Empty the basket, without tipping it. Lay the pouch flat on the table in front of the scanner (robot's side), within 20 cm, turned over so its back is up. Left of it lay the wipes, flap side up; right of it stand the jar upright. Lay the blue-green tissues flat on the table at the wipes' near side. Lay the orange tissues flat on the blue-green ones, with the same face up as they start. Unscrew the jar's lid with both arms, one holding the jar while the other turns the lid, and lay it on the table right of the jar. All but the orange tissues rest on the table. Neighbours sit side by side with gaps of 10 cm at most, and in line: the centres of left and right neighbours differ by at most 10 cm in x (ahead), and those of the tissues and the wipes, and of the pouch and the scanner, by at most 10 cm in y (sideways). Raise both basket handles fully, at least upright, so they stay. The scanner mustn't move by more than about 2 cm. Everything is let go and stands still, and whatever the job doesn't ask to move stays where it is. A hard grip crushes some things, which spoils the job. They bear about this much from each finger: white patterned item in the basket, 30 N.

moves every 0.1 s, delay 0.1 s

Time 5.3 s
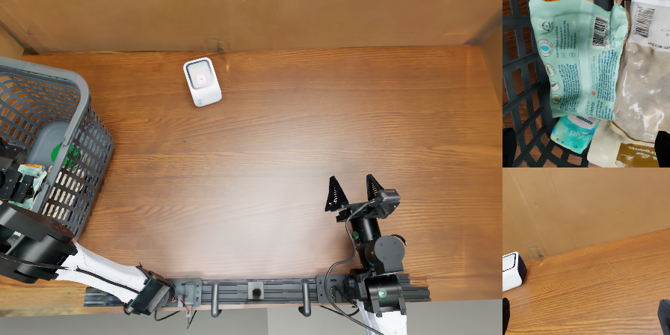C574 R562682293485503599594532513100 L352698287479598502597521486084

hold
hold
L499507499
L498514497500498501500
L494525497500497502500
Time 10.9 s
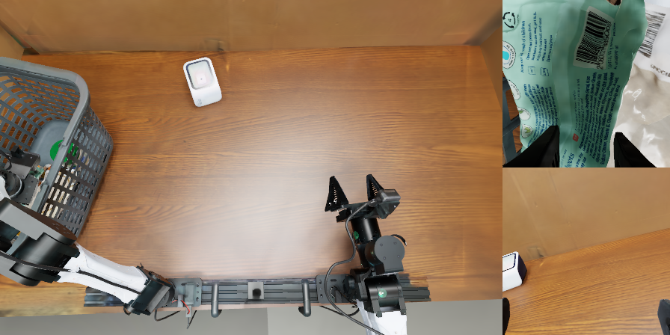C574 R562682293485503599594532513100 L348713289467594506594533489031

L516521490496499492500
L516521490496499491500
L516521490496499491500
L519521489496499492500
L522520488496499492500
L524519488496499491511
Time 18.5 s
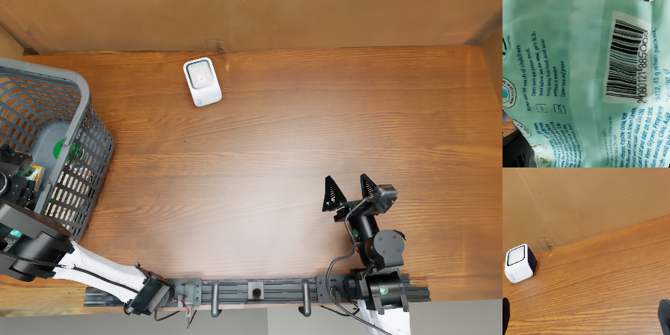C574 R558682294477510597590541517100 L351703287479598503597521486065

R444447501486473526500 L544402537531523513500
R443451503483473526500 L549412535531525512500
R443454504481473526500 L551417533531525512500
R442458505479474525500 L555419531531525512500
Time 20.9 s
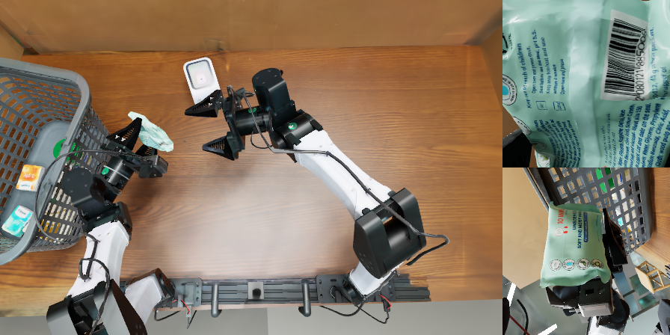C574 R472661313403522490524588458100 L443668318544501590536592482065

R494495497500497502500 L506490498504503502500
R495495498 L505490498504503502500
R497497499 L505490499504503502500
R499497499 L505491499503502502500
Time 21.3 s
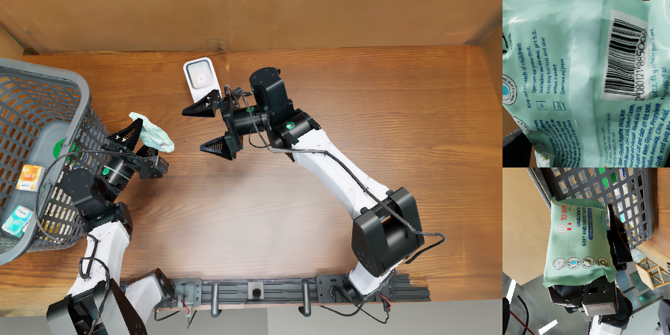C574 R470660312403521488524588458100 L444668317545501589535592482065

R499498500 L503491499503502502500
L501492500503501502500
L500492500503500502500
L499492501503500502500
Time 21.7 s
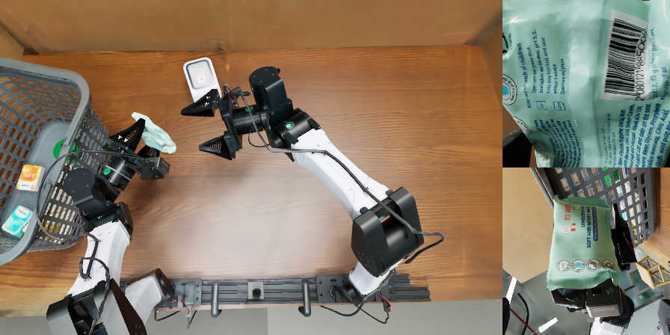C574 R470659312403520488523588459100 L445668317547500588535592481065

L499493501
L499494501
L499494501
L499495501
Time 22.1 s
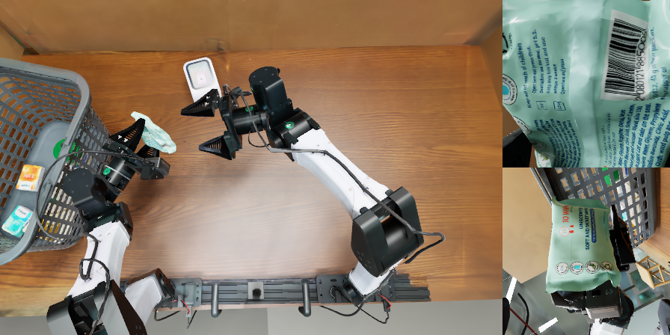C574 R470659312403520488523588459100 L445667317547500588534593482065

L499497501
hold
hold
hold
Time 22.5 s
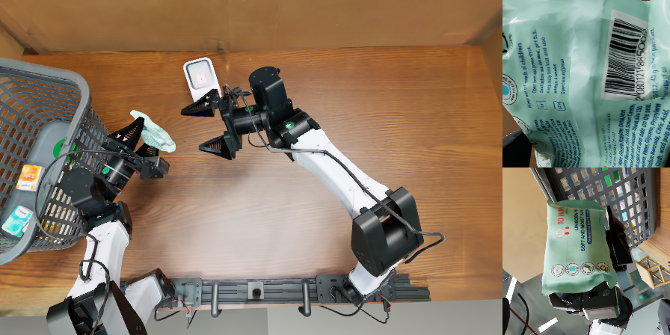C574 R470659312403520488523588459100 L445666317547499588533593484065

hold
R491500501500501499500
R482500502499502499500
R470501501499503499500
R464503500499503498500
R464506500499503498500
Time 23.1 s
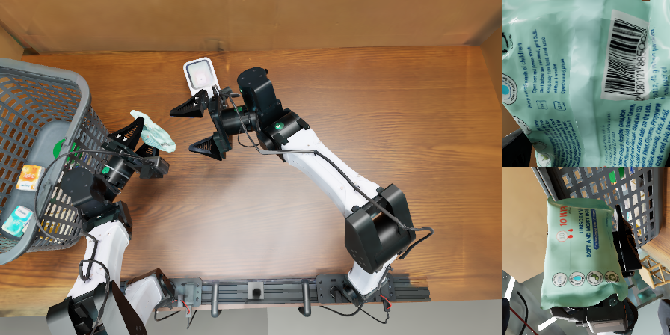C574 R463659311403520487523588460100 L445666317547499588533593484065

R467507501499503499500
R477506503500503499500
R485505503500503499500
R493501504500503499495
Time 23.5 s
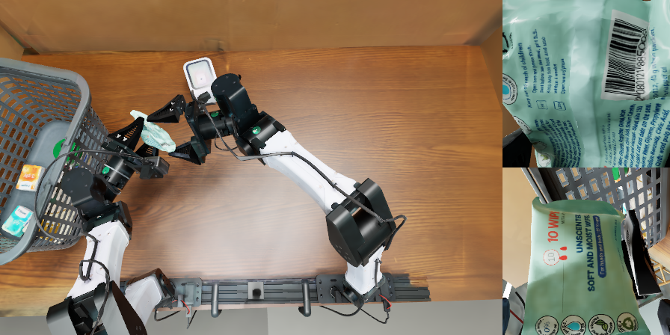C574 R452661309403520486524588459100 L445666317547499588533593484065

R497499504500502500495
R500499504500502500492
R500501504500502499492
R500502504500502499492
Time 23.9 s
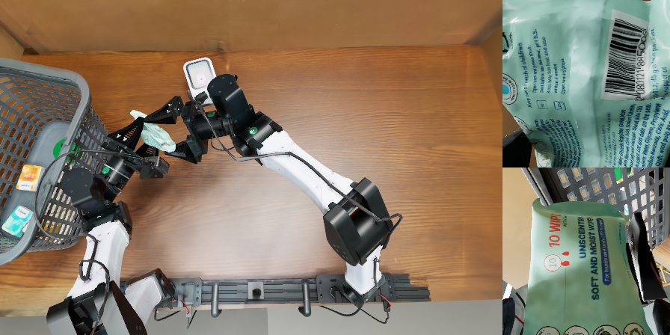C574 R451660309403520486524588459089 L445666317547499588533593484065

R500502504500502499492
R501502503500502499492
R501501502500502499492
R501501502500501500492
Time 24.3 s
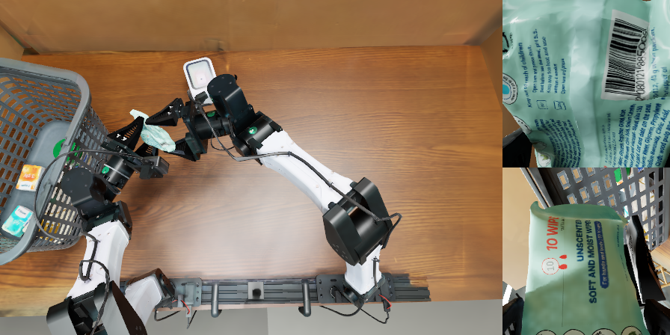C574 R451661309403520487524588459077 L445666317547499588533593484065

R501500501501501500492 L500502499
R501500501501501500492 L500503499
R501500501501501500492 L501503499
R501500501501501500495 L501503499
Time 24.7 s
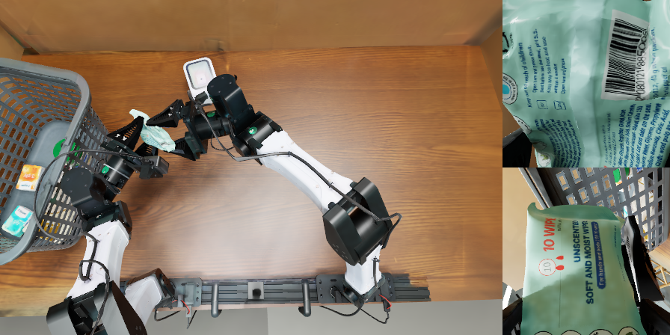C574 R451661309403520487524588459074 L445666317547498588533593484065

R501500501501501500506 L500503499
L500503499
L501503499
L501503499
L501503499
L500503499
L500502499
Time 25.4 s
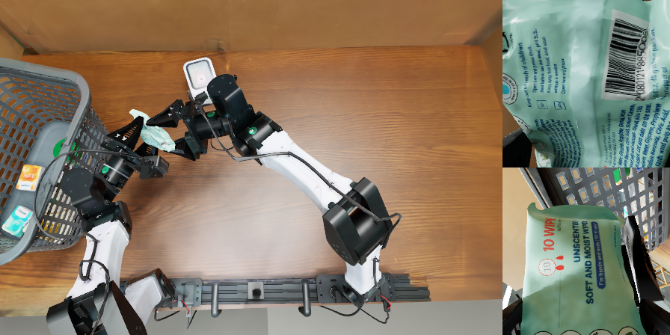C574 R451661309403520487524588459074 L445666317547498588533593484065

L501502499
L501502499
L501502499
hold
hold
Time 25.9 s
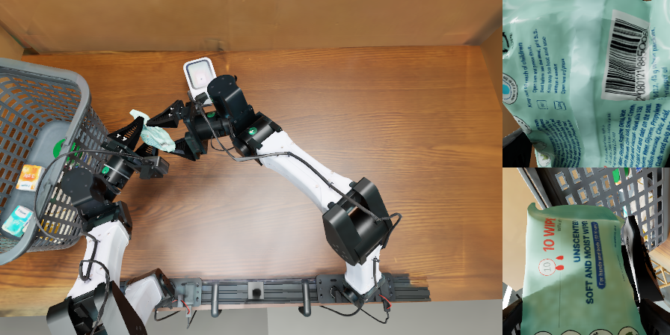C574 R451661309403520487524588459074 L445666317547499588533593484065

R501498501
R501498501
R501498501
R500498501
R500498501
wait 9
L500500500500500500528
L500500500500500500528
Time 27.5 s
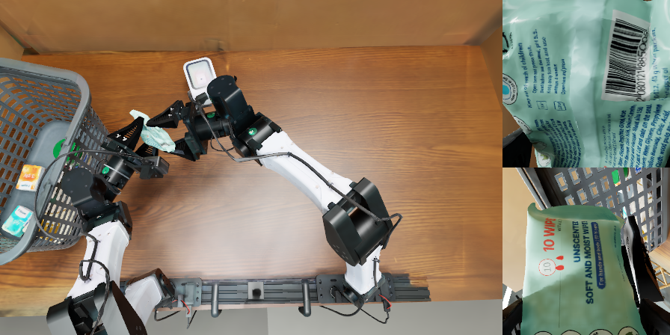C574 R451662310403521488524588460074 L445666317547499588533593484071

R500497497 L499500500500499500514
R500496493496496501500 L498500501
R500496492496495501500 L497500502
R500496492496495501500 L497500502
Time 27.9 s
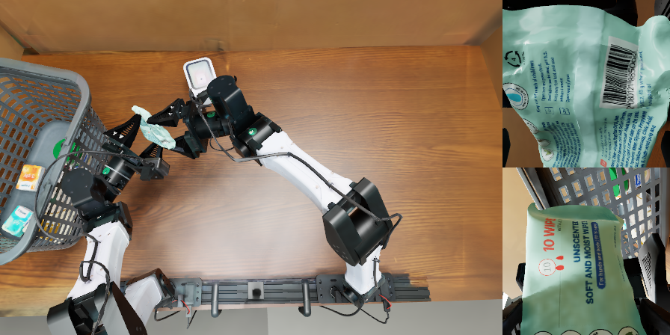C574 R451662311403522492524589462074 L446666317548499588533593483092

R500495494497496502500 L498500502499499500500
R499496496497498502500 L500500501500500500500
R499497498 L497497491501501500500
L493497481502502500500
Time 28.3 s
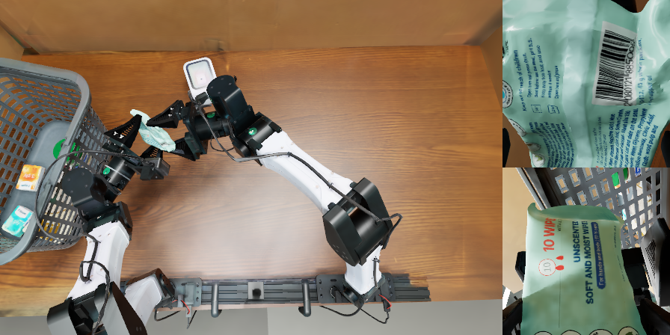C574 R451661309403521488524588459074 L446667317548500588533593482092

L483491475501499499507
L477488474499497498507
R500500501502500500500 L466473483492490494500
R500501501504500500500 L457461493487484490500
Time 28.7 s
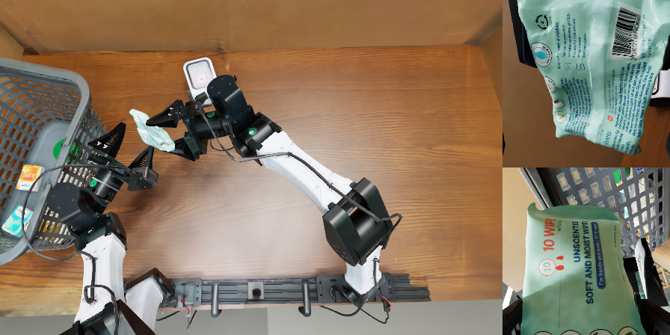C574 R451661309403520487524588459074 L437666308541504591540589478098

R498507503513498500500 L446441501488480491500
R496513505521496499500 L437433503488477492500
R493526509533494498500 L428443502484476491500
R489541513541493496500 L423452502482476491500
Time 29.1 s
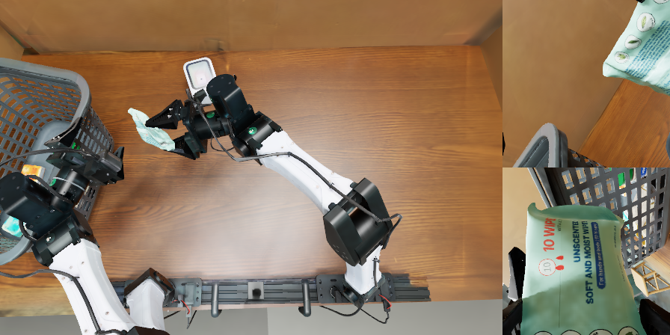C574 R450660309403521487524593471074 L422652307524518595558576471098

R487557516543492493500 L416469499480477492500
R486565517543492491500 L413480497478478494500
R485562516544491491500 L413502492476480494500
R484557514545490492500 L415518488474482495500
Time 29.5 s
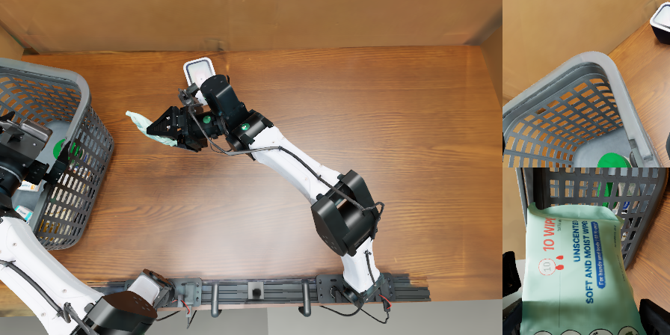C574 R448674314406531490529594515074 L393645305504547588582549470098

R485555513545488491500 L426540481471485494500
R486557513544488490500 L435553477469489494500
R487559514544488489500 L451564473468493493500
R488560514543487489500 L461570470468495493500
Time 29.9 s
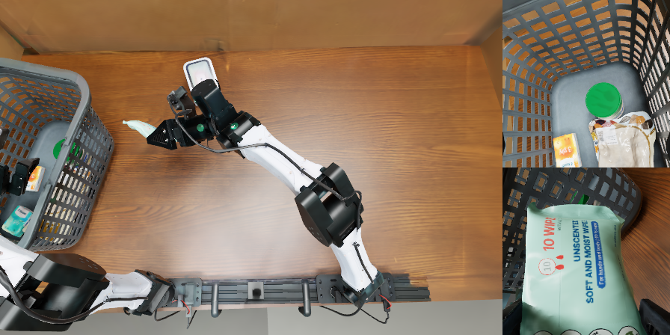C574 R444684318408539494531580552074 L376659298502572569592525471098

R488560514542487488500 L473570469469497492500
R489559514542486487500 L480568468470499491500
R490559513541486486500 L486558473475500492500
R490558513541486485500 L489549477479500493500
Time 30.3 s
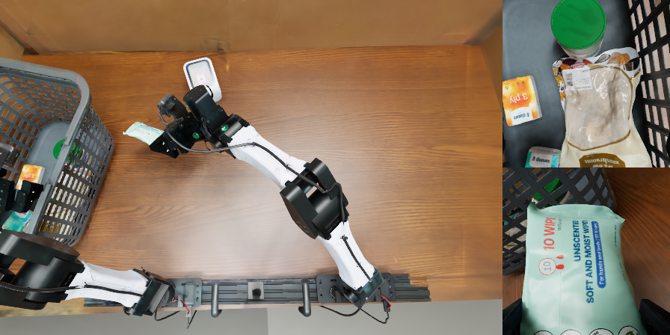C574 R441696322412548501527549583074 L371683288513590541596500471098

R491558512538486485500 L492533485486501495500
R491558511536487485500 L495524490491501496500
R494560507525490488500 L494515495496501498500
R496561503517493490500 L495509498
